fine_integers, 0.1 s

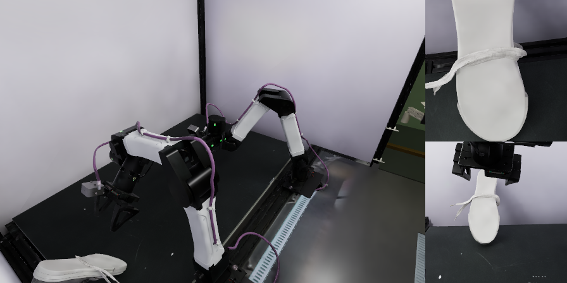R 317 73 206, 2 100 5, 100 -2 -1, 87. L 301 403 199, -3 74 -67, 99 -7 -13, 87. Camera -208 594 740, 51 -67 -54, -80 -60 -1
31675,7277,20568,-11957,-11573,-12399,8740,30057,40339,19918,-18062,-15831,-6727,8664

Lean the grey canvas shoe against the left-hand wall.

31690,7262,20571,-11959,-11572,-12404,8740,29444,40310,19989,-17803,-15800,-6422,8692
